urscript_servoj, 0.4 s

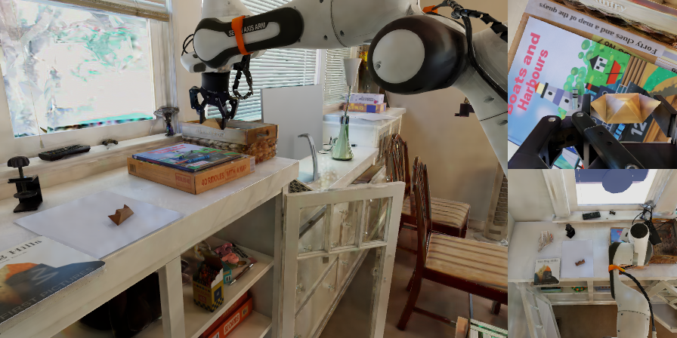R joints -5 31 -6 -64 -8 116 -117, 785 -161 156, 31 -23 -92, -91 -36 -21, 62. Camera 146 558 303, 54 -79 -29, -82 -57 0
servoj([-0.0824, 0.5369, -0.1052, -1.1130, -0.1321, 2.0162, -2.0441])
rq_move(74)

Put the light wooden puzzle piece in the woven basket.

servoj([-0.1377, 0.5156, -0.1216, -1.1560, -0.1431, 2.1451, -2.1164])
rq_move(189)
